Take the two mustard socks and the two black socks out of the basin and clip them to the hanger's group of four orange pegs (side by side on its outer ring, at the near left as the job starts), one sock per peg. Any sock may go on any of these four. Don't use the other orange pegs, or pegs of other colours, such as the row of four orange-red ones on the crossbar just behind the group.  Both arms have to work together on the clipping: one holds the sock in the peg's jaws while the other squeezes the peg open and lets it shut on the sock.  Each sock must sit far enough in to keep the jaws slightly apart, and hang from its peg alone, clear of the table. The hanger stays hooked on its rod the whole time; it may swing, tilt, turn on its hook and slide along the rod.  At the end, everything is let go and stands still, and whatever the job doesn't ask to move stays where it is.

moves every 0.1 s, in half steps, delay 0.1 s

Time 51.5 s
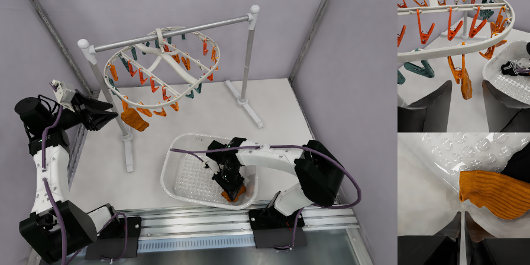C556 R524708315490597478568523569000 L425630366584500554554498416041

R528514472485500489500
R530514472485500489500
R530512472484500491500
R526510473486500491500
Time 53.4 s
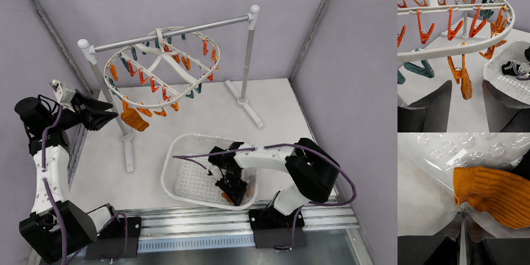C556 R529713311496595470568525569000 L425630366584500554554498416041

R483532511506494504500
R473522516504496502500
R463516522506496502500
R450510529506496502500
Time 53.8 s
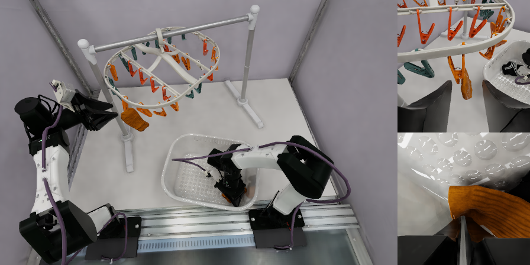C556 R529717311497595469567525570000 L425630366584500554554498416041

R436510538506496504500
R425506546511494511500
R419504553515494517500
R429488550522484529500
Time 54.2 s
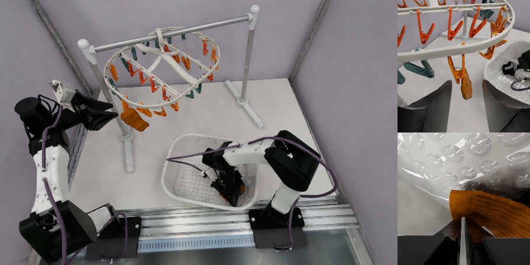C556 R526717312501594465567525570000 L425630366584500554554498416041

R443474543528472536500
R458468538530464540500
R462466536532458542500
R470472534532456542500
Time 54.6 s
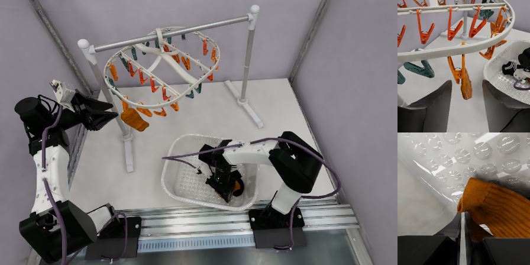C556 R519714316491596473556528578000 L425630366584500554554498416041

R478482527528456538500
R483486523528454536500
R479486525528454538500
R475486525528454540540
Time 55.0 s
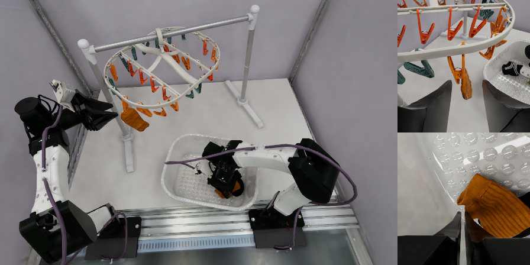C556 R519711319479596481532525591000 L425630366584500554554498416041

R473488522528454540540
R471490520526454542540
R471492522526456542539
R471492524526456544535
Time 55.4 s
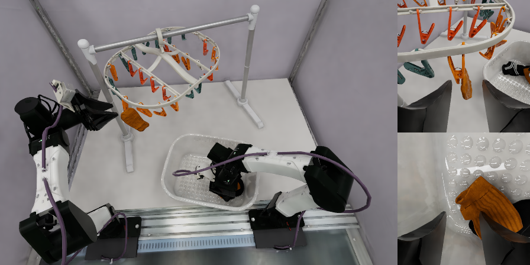C556 R519710320470594484512520597047 L425630366584500554554498416041

R469492524528456544521
R467490524527456546500
R465490524527454546500
R467488522522466537500
